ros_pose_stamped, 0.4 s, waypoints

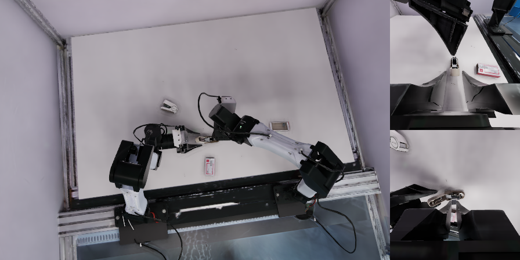R 260 -17 67, 32 24 -92, -6 -96 -27, 11. L 252 56 47, 0 -100 -10, -100 -1 2, 37. Camera 61 96 1163, 20 -3 -98, -14 -99 0
right_pose: {position: {x: 0.2604, y: -0.0170, z: 0.0669}, orientation: {x: -0.978, y: 0.052, z: -0.155, w: 0.129}}
right_gripper: {position: 0.0110}
left_pose: {position: {x: 0.2520, y: 0.0563, z: 0.0467}, orientation: {x: 0.530, y: -0.518, z: 0.471, w: 0.479}}
left_gripper: {position: 0.0373}

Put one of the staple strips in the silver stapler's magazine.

right_pose: {position: {x: 0.2578, y: -0.0140, z: 0.0641}, orientation: {x: -0.978, y: 0.047, z: -0.154, w: 0.130}}
right_gripper: {position: 0.0037}
left_gripper: {position: 0.0380}
